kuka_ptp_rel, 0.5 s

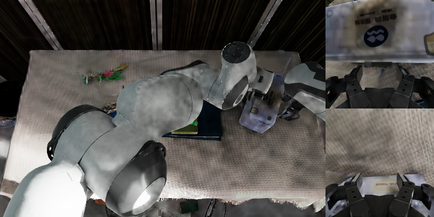R joints -20 25 1 -120 16 145 33, 558 -416 68, 6 15 -99, -94 34 -1, 63. L joints -25 53 -19 -81 -2 152 35, 603 -284 63, 11 -40 -91, -91 33 -26, 63. Camera 201 4 851, 37 3 -93, 9 -100 1

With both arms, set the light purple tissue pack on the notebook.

R: PTP_REL {A1 1.20, A2 0.21, A3 0.26, A4 -0.04, A5 0.01, A6 0.50, A7 1.35}
R: GRIP(63.3)
L: PTP_REL {A1 -1.54, A2 0.90, A3 0.48, A4 1.53, A5 0.32, A6 -0.27, A7 -1.25}
L: GRIP(63.0)
